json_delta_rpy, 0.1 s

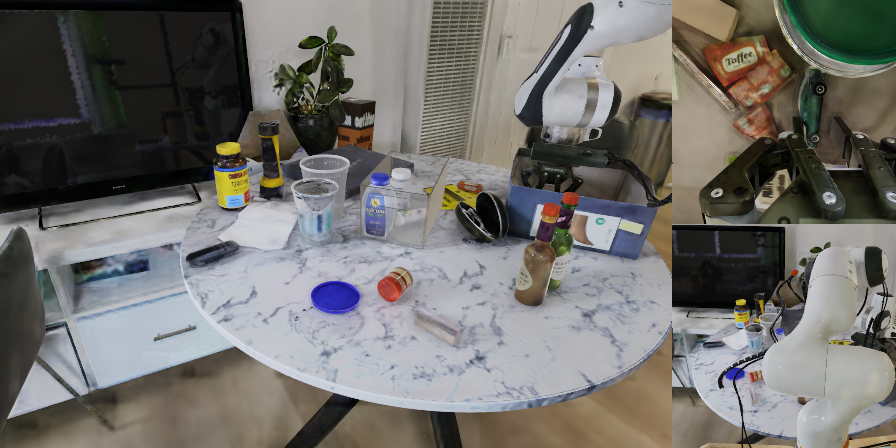R 554 -395 24, 0 0 -100, 89 46 0, 33. Camera 152 596 460, 69 -56 -46, -63 -77 1

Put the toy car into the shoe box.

{}
